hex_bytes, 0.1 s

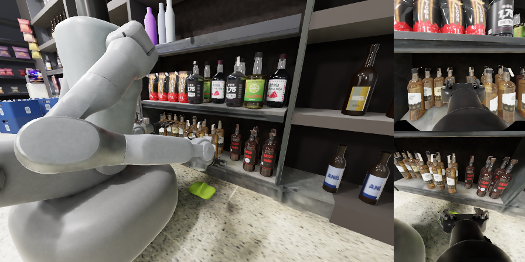R 89 390 688, 27 59 76, 95 -3 -32, 97. L -202 277 1159, 65 -4 76, 76 0 -65, 48. Camera 517, 0 29 96, 100 0 0

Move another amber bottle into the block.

8008008008008008000007FD8C57EF7DA7E67FF7FF
